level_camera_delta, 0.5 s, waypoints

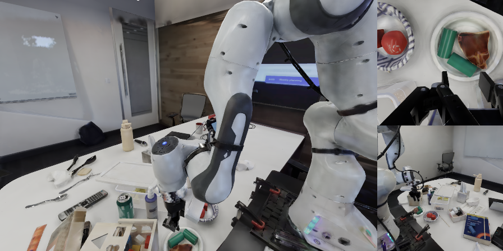R -16 512 397, 12 98 17, -39 20 -90, 45. Camera 654, 1 34 94, 100 -3 0

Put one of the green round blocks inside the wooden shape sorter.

R531543512509521498499
